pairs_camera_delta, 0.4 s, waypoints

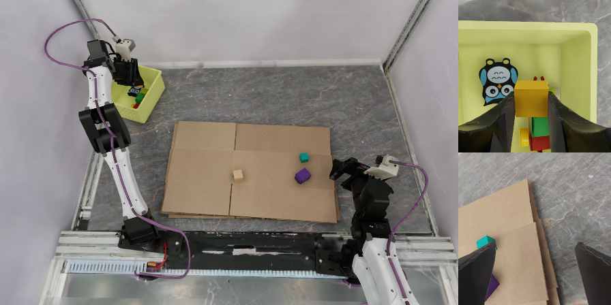R 371 42 936, 14 -74 66, 92 35 20, 85. L -352 -277 1167, 38 -23 90, 92 23 -33, 31. Camera 977, -4 -47 -88

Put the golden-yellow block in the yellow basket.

R: position x=+0 y=+0 z=+0 rotation rx=+0.1 ry=+0.0 rz=+0.0 | L: position x=+26 y=-3 z=+27 rotation rx=+1.1 ry=+2.2 rz=+1.6 grip=-31
